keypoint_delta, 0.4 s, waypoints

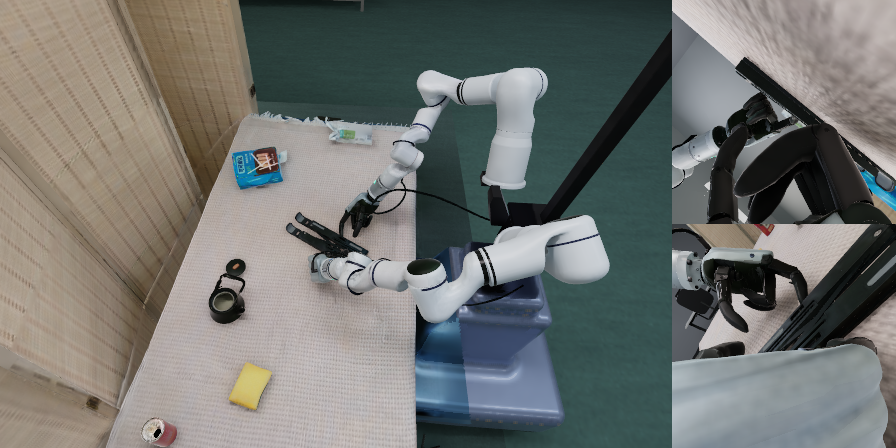R 42 1021 690, -49 27 -83, -43 75 50, 77, tips -14 81 138, -20 145 149, -28 76 93, -40 83 74, -56 82 64. L -1 1025 618, 41 27 87, -78 60 18, 76, tips 27 78 135, 38 141 147, 35 79 83, 46 83 66, 66 81 64. Camera 1061, 0 81 58, 100 0 0

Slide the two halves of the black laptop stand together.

R496498493504490496496502500t500500500i500499500 L504499509499502501509494495t500500500i500499500
